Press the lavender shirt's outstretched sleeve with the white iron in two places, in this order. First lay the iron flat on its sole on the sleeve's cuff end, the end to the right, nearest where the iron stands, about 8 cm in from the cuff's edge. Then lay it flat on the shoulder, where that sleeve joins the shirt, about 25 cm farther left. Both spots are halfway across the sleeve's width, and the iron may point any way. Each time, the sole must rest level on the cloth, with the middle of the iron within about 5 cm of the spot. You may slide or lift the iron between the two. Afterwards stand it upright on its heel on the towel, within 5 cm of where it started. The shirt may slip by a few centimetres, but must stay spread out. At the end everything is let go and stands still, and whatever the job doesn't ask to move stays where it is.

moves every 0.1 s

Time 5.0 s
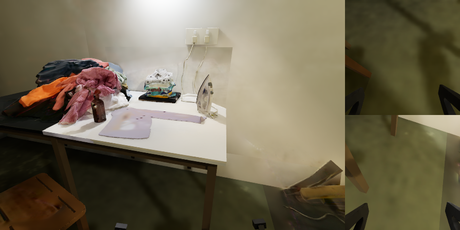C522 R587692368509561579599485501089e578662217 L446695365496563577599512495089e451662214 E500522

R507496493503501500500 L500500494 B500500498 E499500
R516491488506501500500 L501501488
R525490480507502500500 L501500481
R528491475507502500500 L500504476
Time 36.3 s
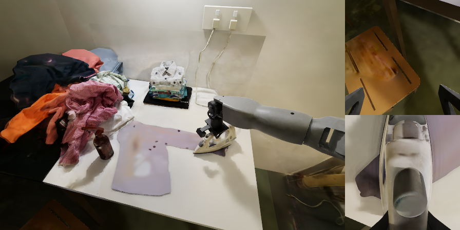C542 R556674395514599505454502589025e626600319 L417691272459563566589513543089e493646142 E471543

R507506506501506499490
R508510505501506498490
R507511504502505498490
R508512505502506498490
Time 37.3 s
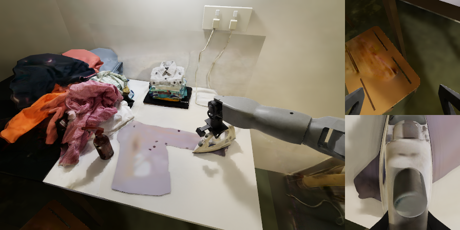C542 R556675396513599505456501590025e625601319 L417691272459563566589513543089e493646142 E471543

R508508504502504498490
R507507503502502498490
R507507502501502498490
R507507502501502498490
R507507502501502498490
R507507501501502498490
R507507501501502498490
R507506502501502498490
R507506502501502498490
R507507501501502498490
R507506501501502498490
R507506501501502498490
R507506502501502498490
R506495502501502498490
R506483502501502498490
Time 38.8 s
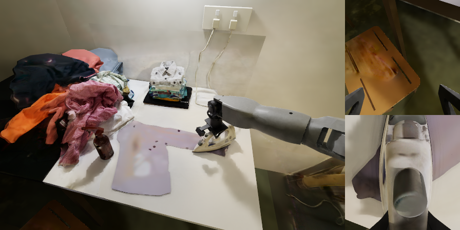C542 R556675396513599506457501590025e625601320 L417691272459563566589513543089e493646142 E471543

R492470504
R481460507
R466463513
R455471517503500503490
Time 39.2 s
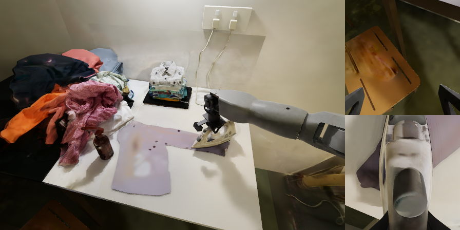C542 R551667399517598506458502591025e621599323 L417691272459563566589513543089e493646142 E471543

R452480513501500503490
R468487504e479493514
R471489506e479491514
R469484513
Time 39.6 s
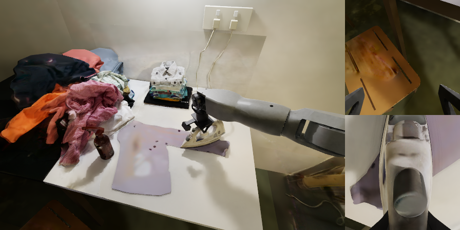C542 R539668400517599504457504590025e611600327 L417691272459563566589513543089e493646142 E471543

R461481519502502502490
R469483512
R464487505
R462490505e469491513
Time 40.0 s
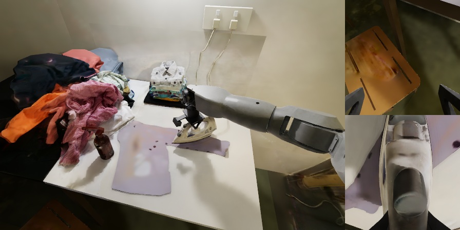C542 R528667404516599506458502591025e600600331 L417691272459563566589513543089e493646142 E471543

R460489512e463489515
R469481512
R465479512501501503490
R462486510
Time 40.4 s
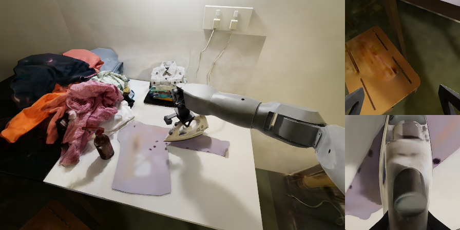C542 R517666408516598506459501591025e589599334 L417691272459563566589513543089e493646142 E471543

R460491511
R456497508
R457500506e459493505
R465500506e466492504
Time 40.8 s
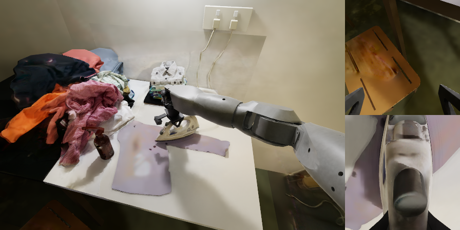C542 R506670411516598507459501591025e575599335 L417691272459563566589513543089e493646142 E471543

R478499504
R487499505
R492501504
R493501501
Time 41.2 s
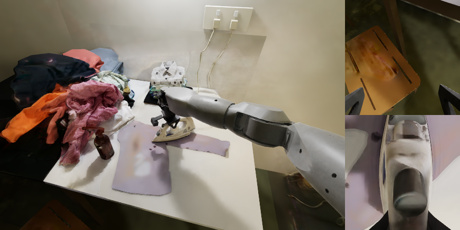C542 R501674413516599506458501591025e568600335 L417691272459563566589513543089e493646142 E471543

R493499500
R494501500
R494503499
R495505499
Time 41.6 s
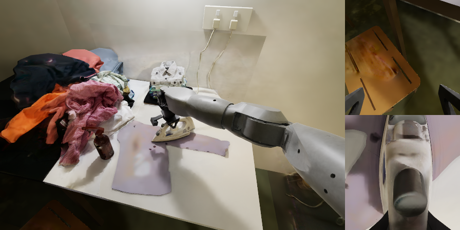C542 R500675413516599505459502591025e567600335 L417691272459563566589513543089e493646142 E471543

R495508498
R496508499
R496507498
R497506498
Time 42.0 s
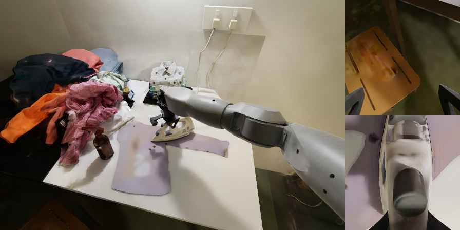C542 R500675414515599505459502591025e566600335 L417691272459563566589513543089e493646142 E471543

R497506498
R497506498
R497506498
R497506498
R497506498
R497506498
R497505498
R497506498
R497506498
R497506498
R497505498
R497505498
R497506498
R497506498
R497505498
R497505498
R497505498
R497493498
R497481498
R503467498499504504490
R509455498496508508490
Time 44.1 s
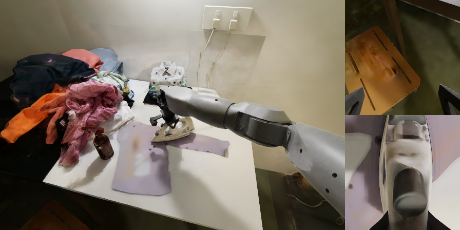C542 R500671411513599503460502592025e571600335 L417691272459563566589513543089e493646142 E471543

R516457503496512512490
R523466509497514514490
R526479505496515514490
R526488498495514513490
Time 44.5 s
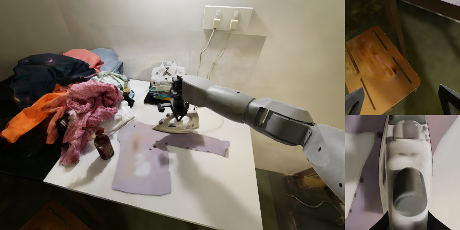C542 R508662413495600499478500598025e585599335 L417691272459563566589513543089e493646142 E471543

R523490496496514514490e540502492
R520486497497513515490e540503490
R521482500498513515490
R521481502499514516490
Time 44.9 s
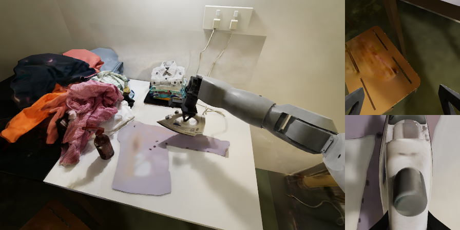C542 R517660413476597500497499600025e599602330 L417691272459563566589513543089e493646142 E471543

R522485499499514516490
R522488495498513515490
R521488495499512515490
R520486496500512515490
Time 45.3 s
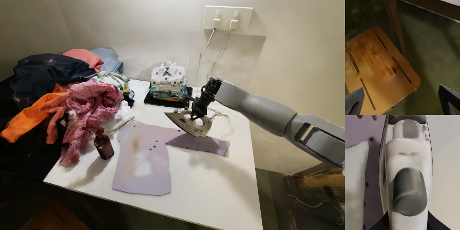C542 R526658413459591507517500599025e613607322 L417691272459563566589513543089e493646142 E471543

R519484497502512516490
R519484496502512517490
R520484496503513518490e531513469
R522483496504514519490e531515466
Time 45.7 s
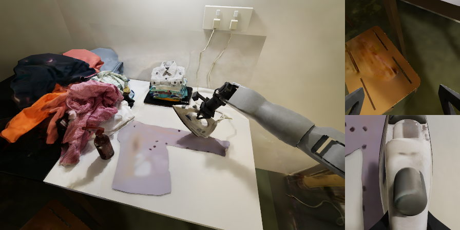C542 R533657414448584517531499595025e621611314 L417691272459563566589513543089e493646142 E471543

R524483496506515519490e530517462
R525481498507516520490e528519458
R527481498509517521490e526522454
R529482498510518522490e523525450
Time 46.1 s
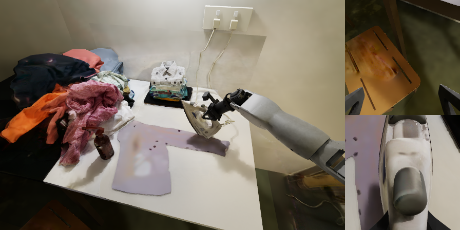C542 R541656414441574532547499588025e629617303 L417691272459563566589513543089e493646142 E471543

R529482498512518523490e518529446
R530483497513519524490e514532442
R532483497515520524490e509535439
R534483497516521524490e503536438
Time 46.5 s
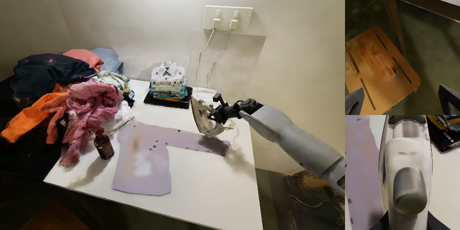C542 R549656414437560549561499579025e631625290 L417691272459563566589513543089e493646142 E471543

R535483497517521523490e498536438
R535483498518521522490e493535441
R532484497518519520490e488532446
R527485496517517518490e484528454
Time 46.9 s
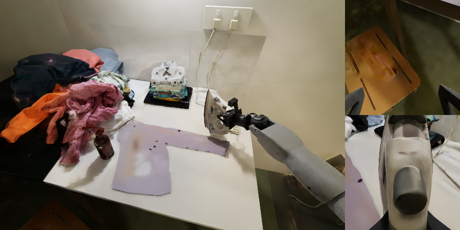C542 R563656415445537575580498560025e629636273 L417691272459563566589513543089e493646142 E471543

R519485496516513515490
R513481498516510513490
R513475501518510512490
R518472504519512511490
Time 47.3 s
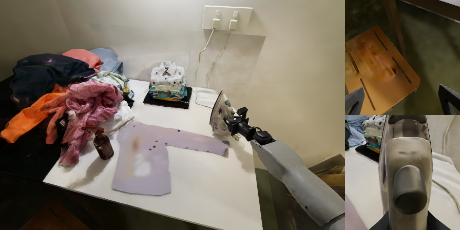C542 R572658414457517589590499544025e622644260 L417691272459563566589513543089e493646142 E471543

R519477504518512509490
R517480503517511509490
R513489502516509508490
R510493503514507506490
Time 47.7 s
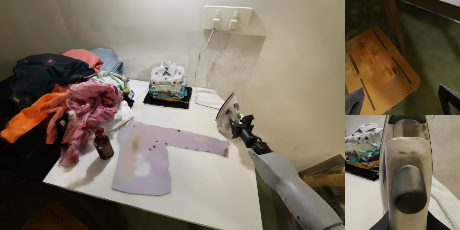C542 R580661414472500596596500528025e615648255 L417691272459563566589513543089e493646142 E471543

R505488504511503504490
R500485504508500503490
R499489504506499503490
R498492503505499503490
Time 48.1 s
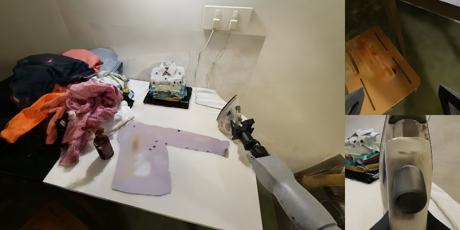C542 R581663414474494596597499526025e612649255 L417691272459563566589513543089e493646142 E471543

R497494502503499502490
R497495502
R497498500
R497500499
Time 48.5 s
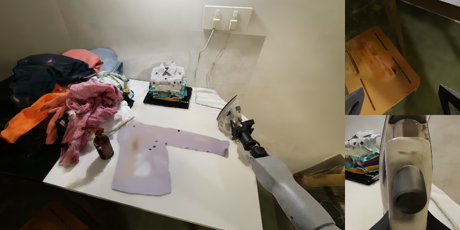C542 R581663414474492596597499526025e611650256 L417691272459563566589513543089e493646142 E471543

R498502498
R498502498
R498501499
hold
